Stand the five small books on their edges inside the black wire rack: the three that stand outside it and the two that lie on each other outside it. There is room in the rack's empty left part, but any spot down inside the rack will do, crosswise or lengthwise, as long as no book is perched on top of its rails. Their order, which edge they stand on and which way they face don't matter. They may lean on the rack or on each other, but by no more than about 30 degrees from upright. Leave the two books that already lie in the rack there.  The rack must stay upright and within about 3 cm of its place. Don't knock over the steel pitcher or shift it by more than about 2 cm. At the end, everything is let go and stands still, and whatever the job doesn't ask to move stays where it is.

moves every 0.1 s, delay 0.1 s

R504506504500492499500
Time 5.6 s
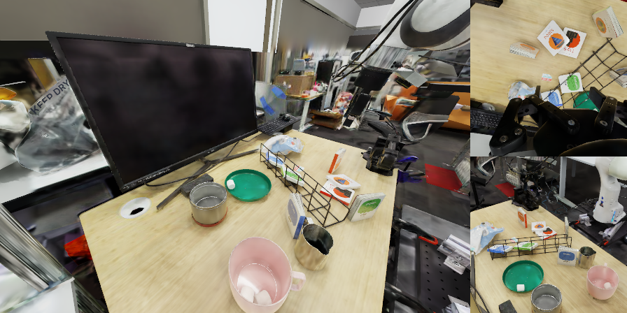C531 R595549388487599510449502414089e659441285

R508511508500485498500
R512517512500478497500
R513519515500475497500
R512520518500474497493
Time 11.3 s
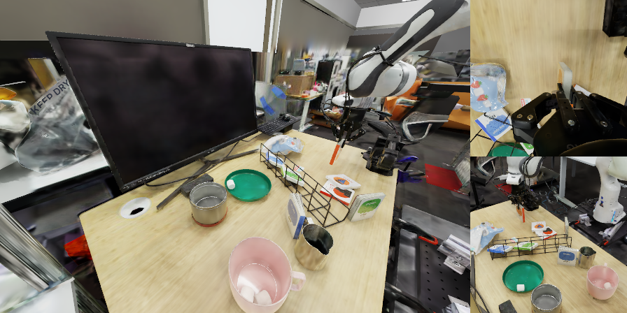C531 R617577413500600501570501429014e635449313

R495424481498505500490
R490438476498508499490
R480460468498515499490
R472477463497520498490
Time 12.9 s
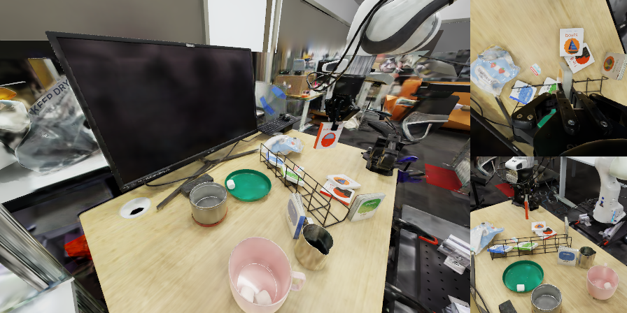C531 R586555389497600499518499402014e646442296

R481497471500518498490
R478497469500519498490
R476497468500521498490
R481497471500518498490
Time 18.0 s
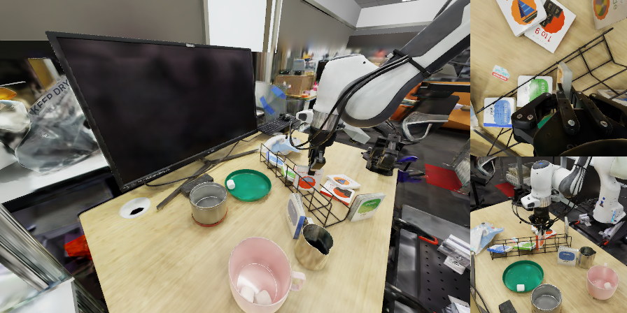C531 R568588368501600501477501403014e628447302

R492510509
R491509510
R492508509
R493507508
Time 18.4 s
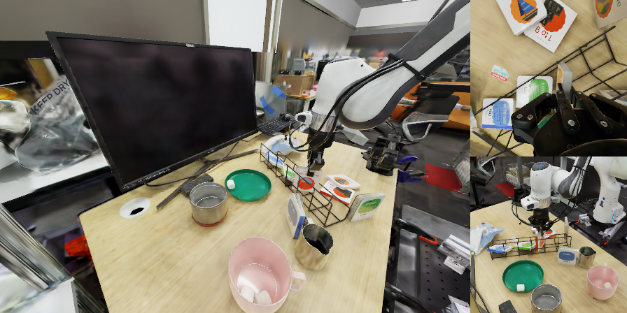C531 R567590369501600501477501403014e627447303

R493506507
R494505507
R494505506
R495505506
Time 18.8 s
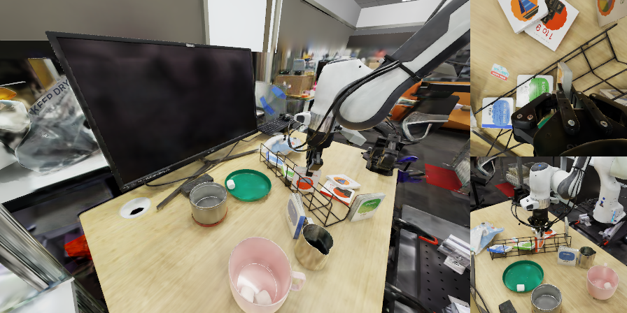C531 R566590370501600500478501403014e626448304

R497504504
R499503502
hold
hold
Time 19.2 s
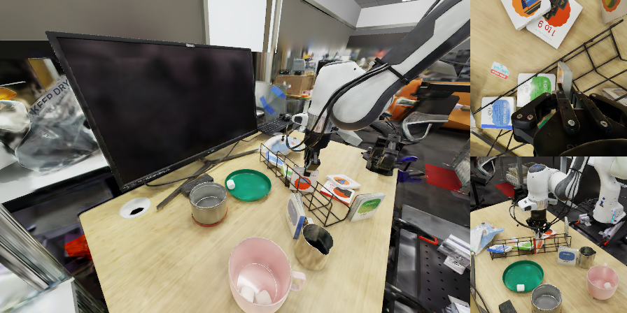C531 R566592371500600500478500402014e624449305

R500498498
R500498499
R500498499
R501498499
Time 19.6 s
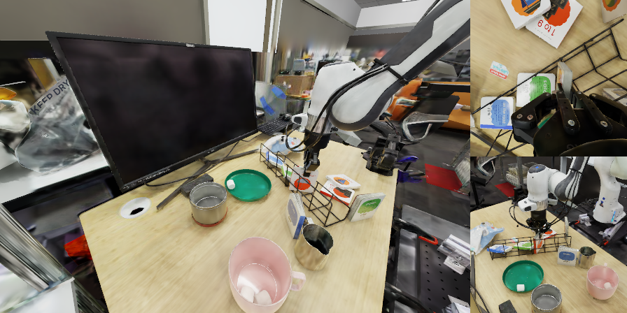C531 R565592371500600500478500402014e624449305

R501498499
R501498499
R501498499
R501498499
R501498499
R501498499
R501499498
R501500498
R502500498
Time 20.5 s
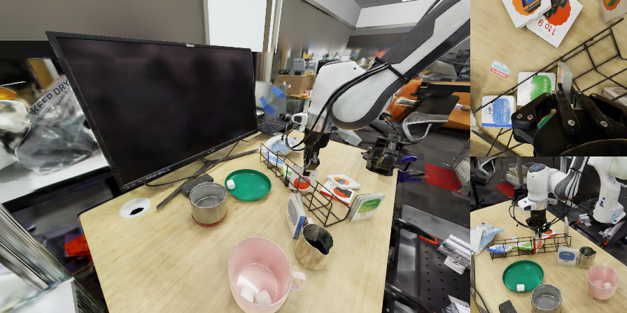C531 R565591371500600500478500402014e625449305

R502501498
R502500498
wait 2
R500500500500500500519
R499500501500500500519
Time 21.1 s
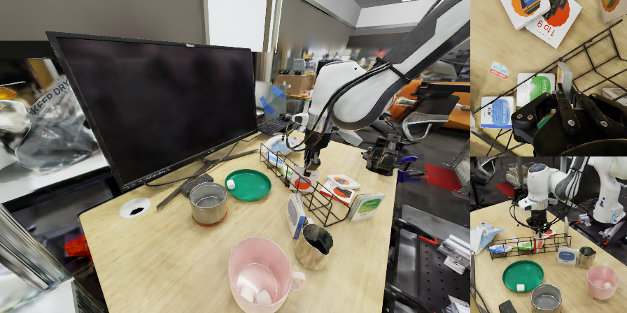C531 R566591371500600500478500402015e625449305

R499497502500500500518
R498494502500500500509
R498480502
R499467502
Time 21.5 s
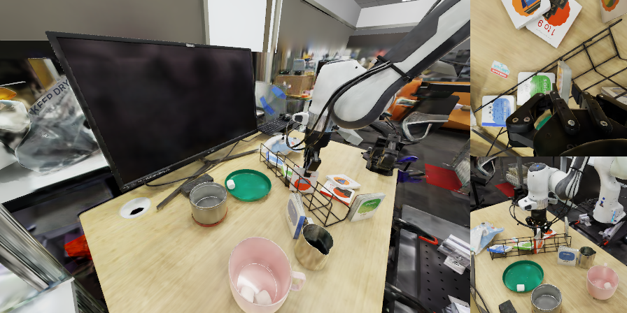C531 R565590371499600500478500402033e627448304

R512460491499495499500
R525458482500491499500
R537469474500487499500
R545481468500485498500
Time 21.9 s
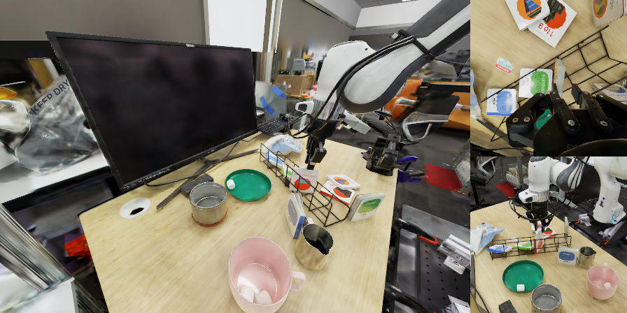C531 R567579368498600500484500401033e634445299

R548491465500484498500
R538496473500488498500
R537497474500488499500
R537497475500487499500
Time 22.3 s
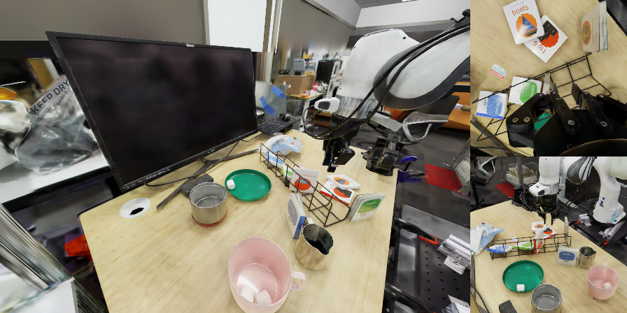C531 R578577359499600499496499400033e646441291

R540497473500485500500
R533497479501488500500
R533497478501488500507
R532499478501489500507
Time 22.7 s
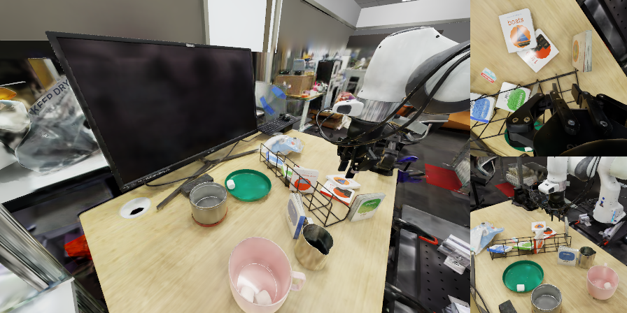C531 R587577352500600498507498400033e654441286

R532500479501490500507
R529500481501491501500
R522499487501493501500
R518500490501494501505
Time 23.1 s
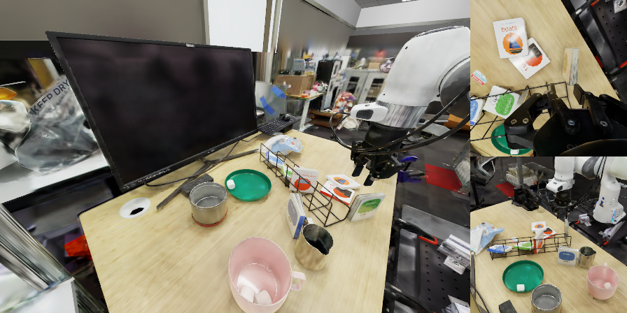C531 R596578345500600498516498401040e663441279

R515502493501496501505
R514503495501496500500
R512503497501497500500
R511503499
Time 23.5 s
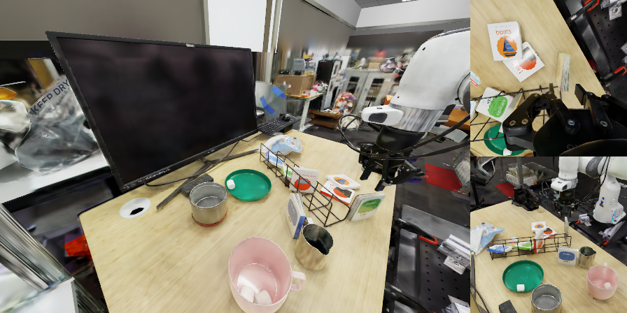C531 R599579341500600498519498402045e667442276

R510503500
R509503500
R508502501501497501500
R505501502501497501500
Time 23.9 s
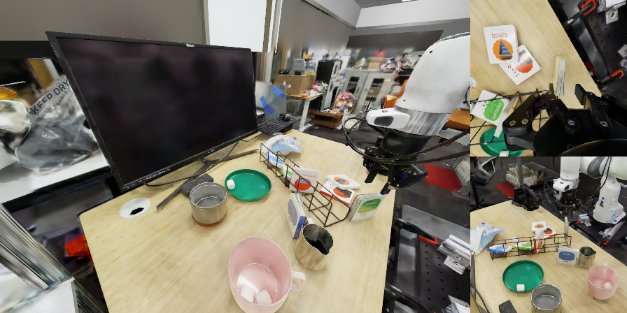C531 R602580339500600498519498402045e669443274

R503500504
R502500506
R502500507
R502500507
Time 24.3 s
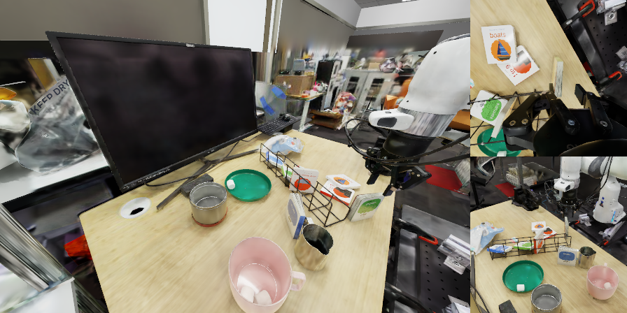C531 R602580339500600498520498402045e670443274

R501500506
R500500503
hold
hold
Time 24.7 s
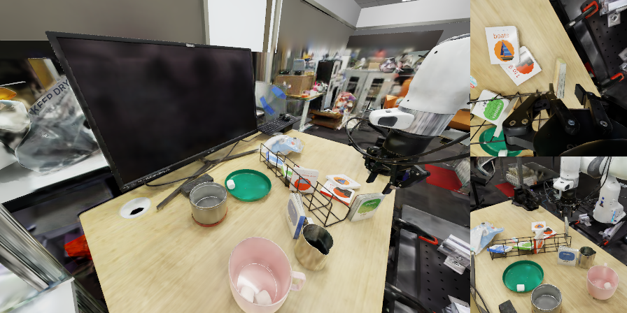C531 R603580340499600499521499402045e670443274

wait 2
R499512500
R499524500500501500500
R500535499500502499491
R500541498499502498491
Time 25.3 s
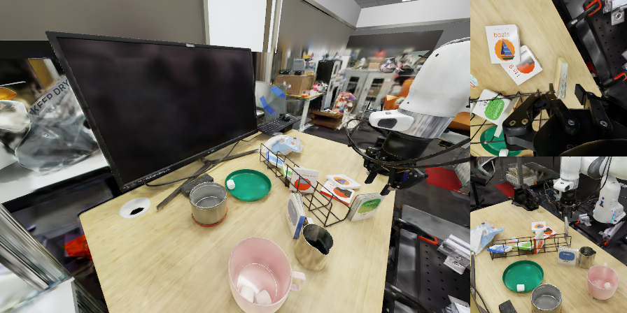C531 R602582340498600500521501402044e668443276

R500535499499502498492
R499528500499502498500
R498517500499502498490
R497508500499502499493
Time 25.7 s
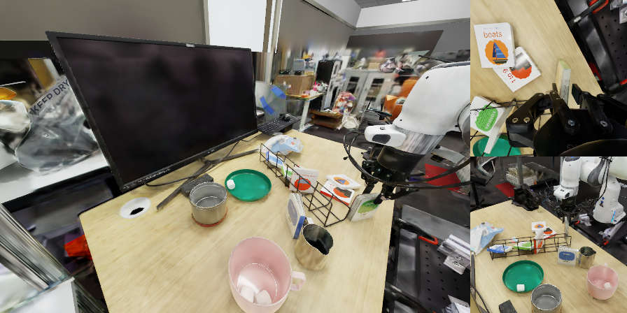C531 R604592340499600500521500402031e659441283

R496503500499502499489
R495500501499502500495
R495499501499502500474
R495498501499502500480
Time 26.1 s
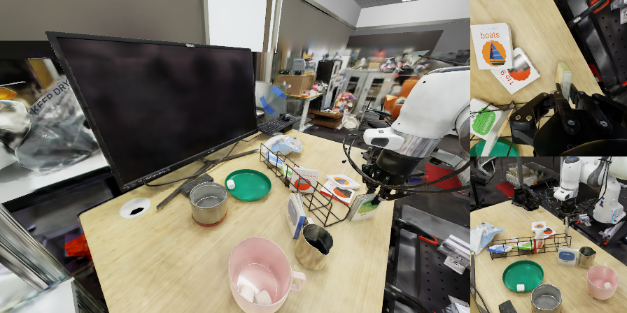C531 R604593340499600500521500402020e657441285

R495496501499502500481
R495495500499502500487
R496480500499502499487
R497464499499502499487
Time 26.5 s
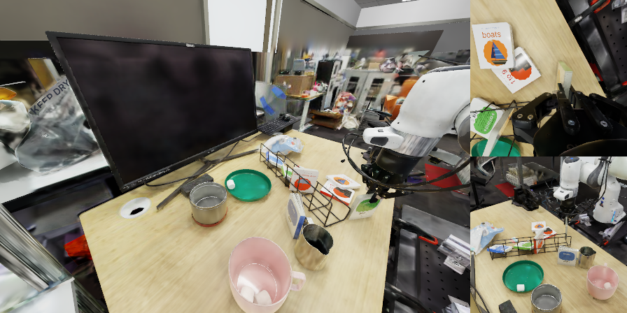C531 R603592341499600500521500402013e659441284

R497442498
R497425497
R498414497
R499409496
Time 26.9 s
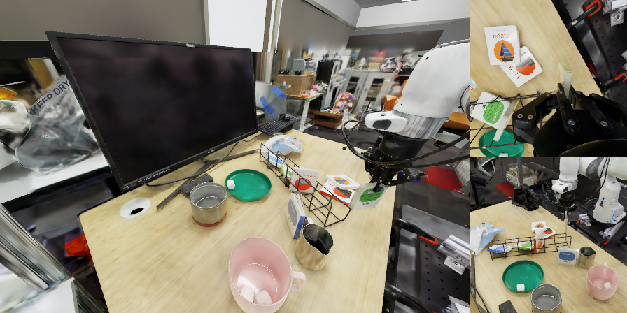C531 R602576342500600499521499402013e671444274

R487422502501507501490
R474437508500512500490e509505492
R463462513499516499490
R455482515497517497490
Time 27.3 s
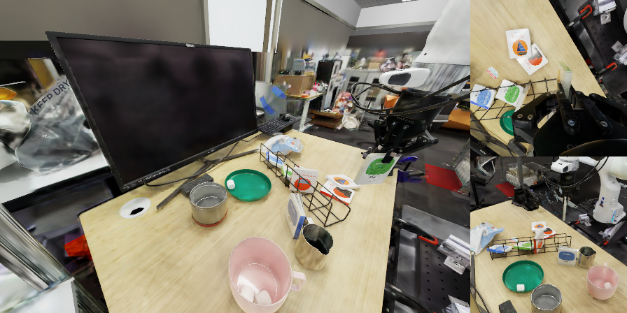C531 R597555345496600502513503401013e680447267

R451495516496517496490
R460502513496514496490
R458505516497514496490
R457505516497514497490
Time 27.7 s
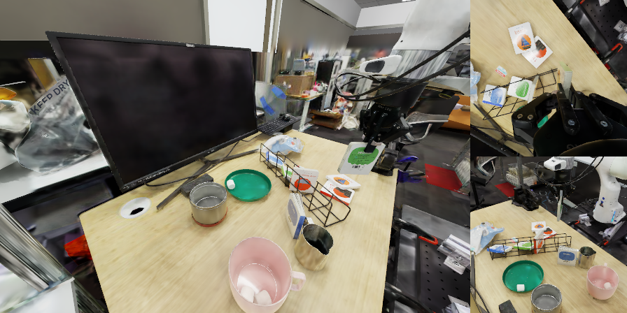C531 R587554349498600501499501400013e671444273

R457503516498514498490
R459503514498512499490
R466503510498510499490
R472506507498507499490
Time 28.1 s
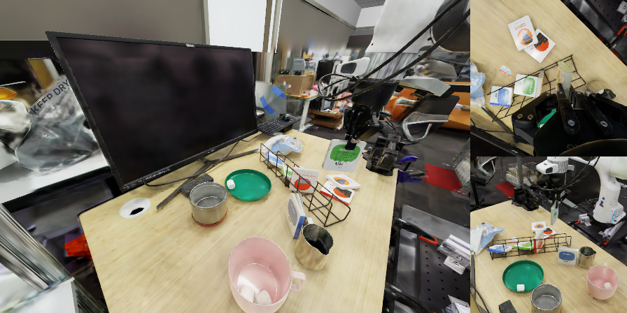C531 R578555354499600501488501401013e662441279

R476507504498504500490
R478508502499503500490
R480508501
R481507500
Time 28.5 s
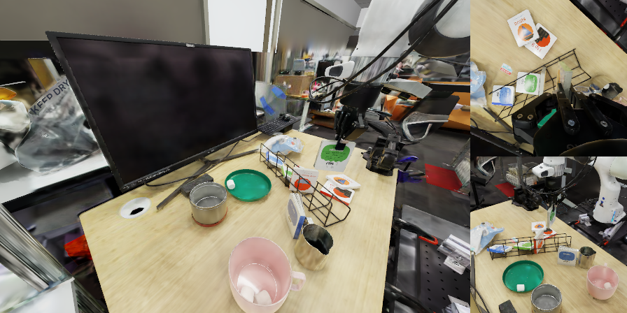C531 R574557357499600501486501401013e656441283

R481507499
R482507499
R482506499
R484504498
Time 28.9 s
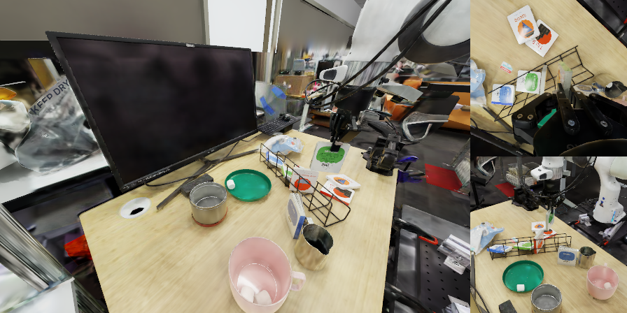C531 R572559358499600501486501401013e654441285

R486502497
R488501496
R489501495
R491501495
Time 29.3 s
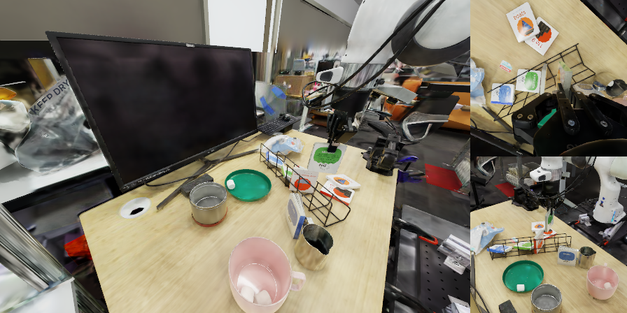C531 R570559358499600501485501401013e652441286

R494501497
R498500499
hold
hold
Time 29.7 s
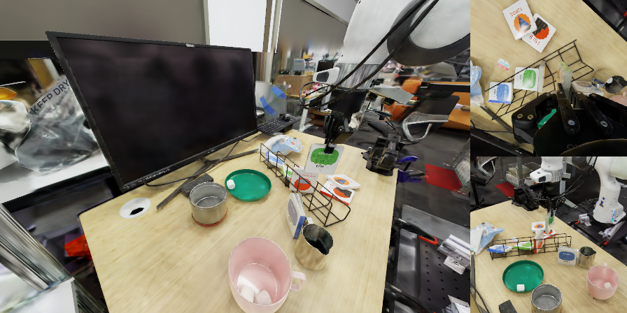C531 R568559357499600500484500401013e651441286

R502499500
R503499500
R503499500
R503499499
R503499499
R503499499
R503499499
R503499499
R502499500
R502499500
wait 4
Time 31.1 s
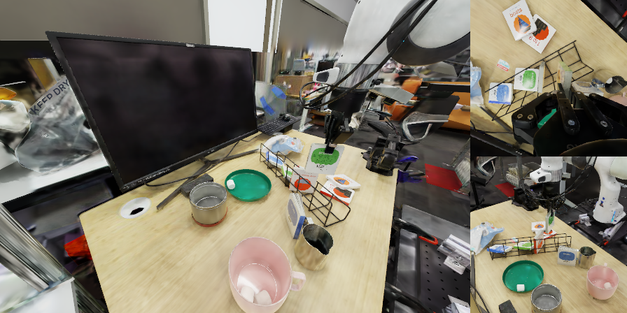C531 R569559357499600500484500401013e651441286

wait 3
R504512501499499500490
R508523501499498500490
R507535501
R503543502
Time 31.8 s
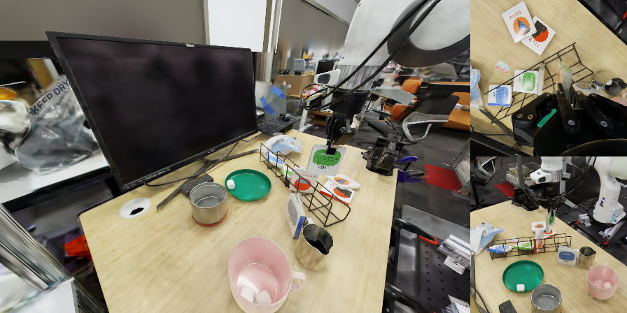C531 R571562357500600499484499401013e650441287

R498548503
R496549504
R495548504
R494545504
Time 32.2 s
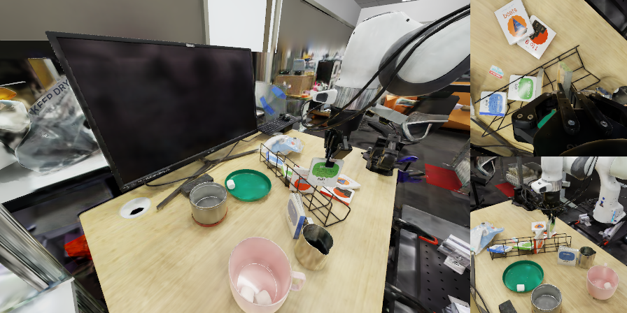C531 R572574356500600498484498401013e644442291

R494536504
R494531504
R494526503
R494523503
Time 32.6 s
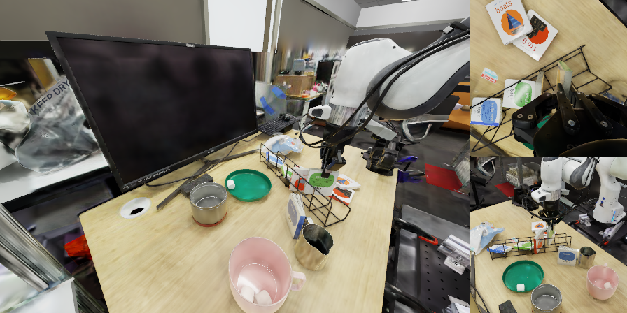C531 R572583357501600498484498401013e638443295

R494521502
R494518502
R494516502
R493515502
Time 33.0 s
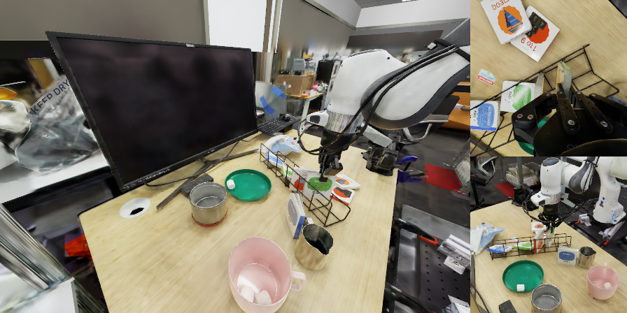C531 R572587357501600498484498401013e635444297

R493515502
R493515502
R493514502
R493512502
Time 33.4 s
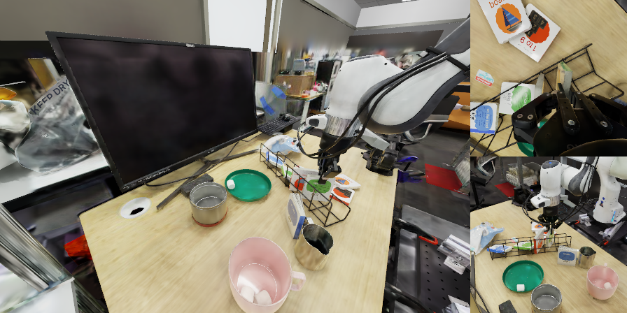C531 R572589357500600498484498401013e634444298

R493509501
R492507501
R492506501
R492506501502498501490
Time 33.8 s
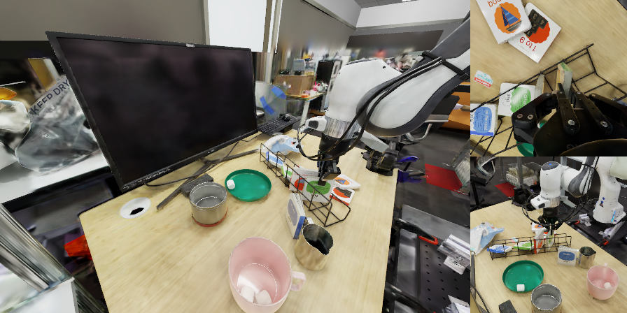C531 R572590357500600498484498401013e633445299

R494506501
R496505500
R498503501
hold
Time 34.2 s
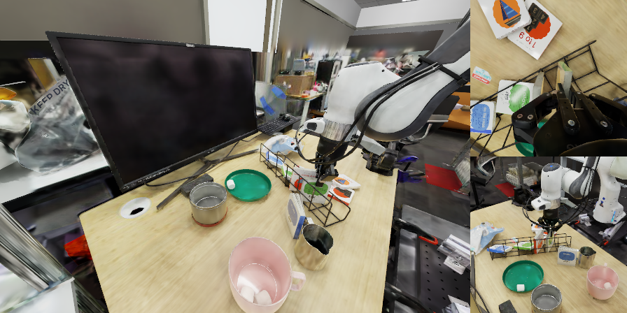C531 R571592357499600499486499401013e631445299

hold
hold
R500500500500500500519
R500500500500500500519
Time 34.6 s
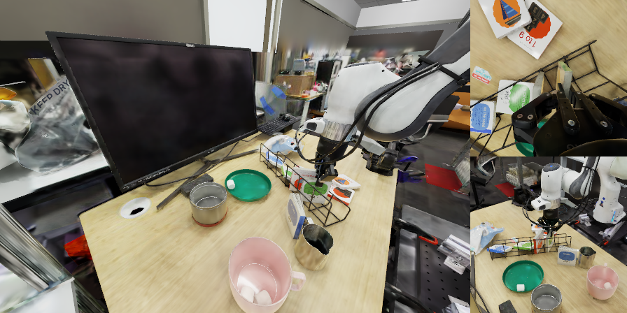C531 R570592357499600499486499401013e631445299

R500497500500500500518
R500493500500500500509
R500479500
R500465500
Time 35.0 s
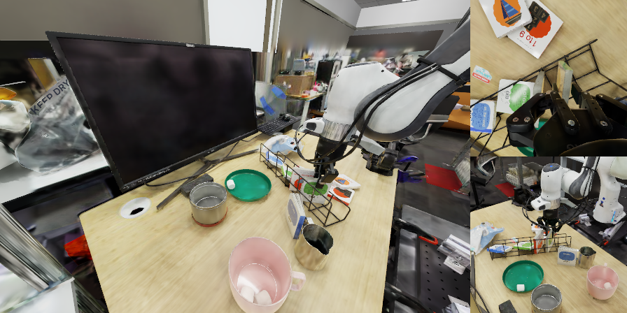C531 R570591358499600500486500401032e632445299

R500457496499501499500
R501453493499503499500
R501462489499511499500
R500472485499519499500
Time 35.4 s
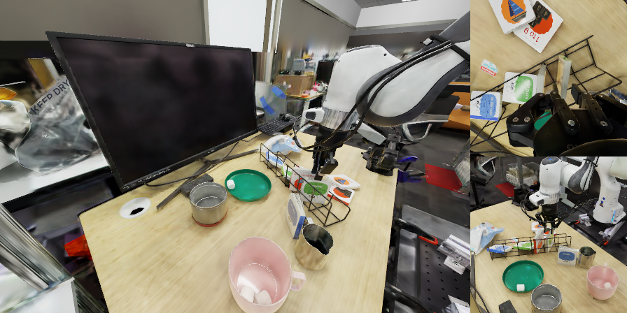C531 R567582359498600500484500401032e636444296

R498483482499524498500
R495489480499526497500
R494492479499527497500
R493493480499528497500
